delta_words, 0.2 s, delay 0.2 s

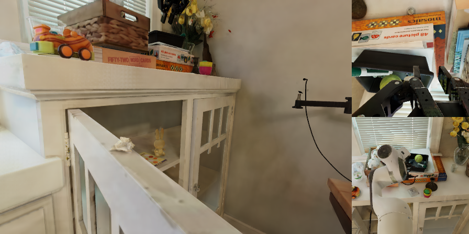R -47 -235 786, -30 79 53, -77 12 -63, 32. Camera -33, 1 19 98, 100 -5 0

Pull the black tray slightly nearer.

R left 56 up 8 away 45 tipaway 4 cw 2 tipleft 1 open 1
